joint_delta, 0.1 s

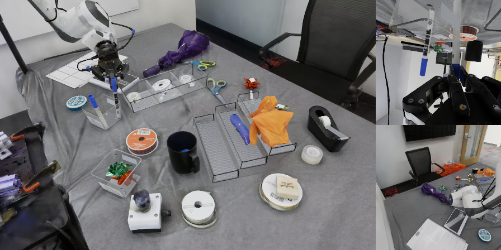R joints 31 45 -5 -101 -40 85 147, 466 24 138, -30 -90 -31, 96 -27 -12, 15. Camera 273 -745 601, 39 64 -66, 82 -57 -6

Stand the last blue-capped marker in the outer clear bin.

R500500500500500500500489
